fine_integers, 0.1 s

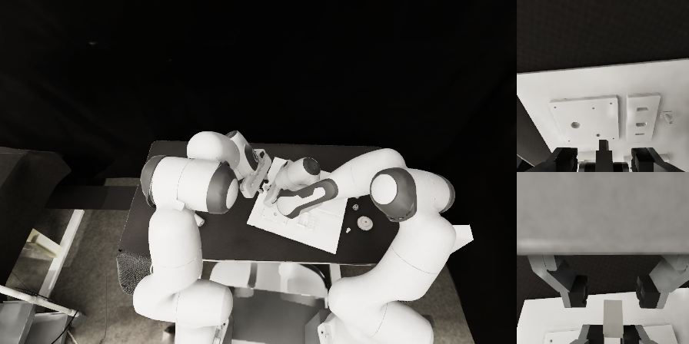R 494 39 111, 17 47 -87, 94 -35 0, 11. L 506 69 117, -17 -47 -86, 94 -35 1, 39. Camera -145 49 1152, 57 4 -82, 7 -100 1
49449,3858,11071,-22791,-15862,-6114,1130,50644,6875,11659,22812,15740,-6131,3863

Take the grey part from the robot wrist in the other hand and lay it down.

49415,3757,11122,-22818,-15854,-6092,0,50645,6734,11589,22856,15893,-6105,3844
